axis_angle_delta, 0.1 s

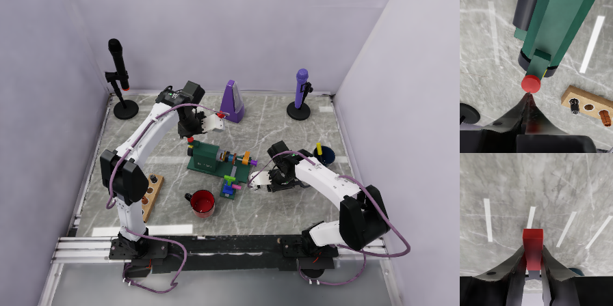R 219 -219 78, 6 12 -99, 98 20 9, 19. L 364 128 206, 18 -23 -95, -98 -8 -17, 0. Camera -165 17 978, 51 -4 -86, -2 -100 3

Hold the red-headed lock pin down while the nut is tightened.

right position: 0.8 3.1 4.4; rotation: 0.74 -0.67 0.06 9.5; gripper: 0.0
left rotation: -0.51 -0.84 -0.19 0.1
